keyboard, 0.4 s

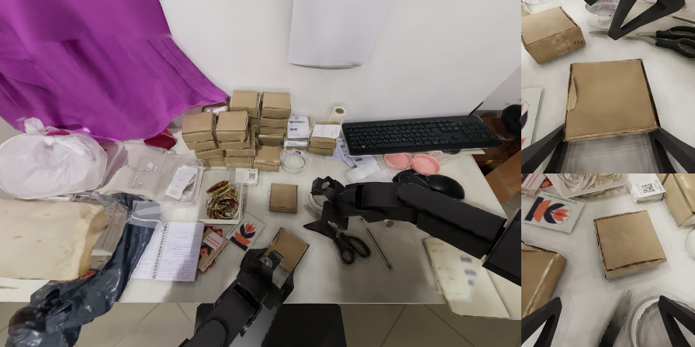R 130 575 237, -65 73 19, 29 1 96, 98. L 35 606 108, 53 58 63, 77 0 -64, 80. Base. Camera 624, -1 86 52, 100 1 0

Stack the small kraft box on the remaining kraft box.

R> f1 w14 k1 q4 l1 L> x2
